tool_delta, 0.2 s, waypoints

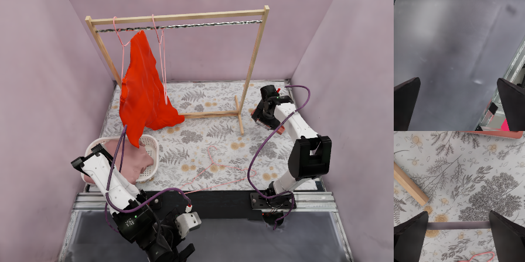R 318 823 535, 25 89 39, 82 2 -58, 74. L -72 773 12, 58 82 -3, 43 -34 -84, 93. Camera 961, -1 86 51, 100 2 0

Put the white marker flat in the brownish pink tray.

R525500528498494506459 L500500500
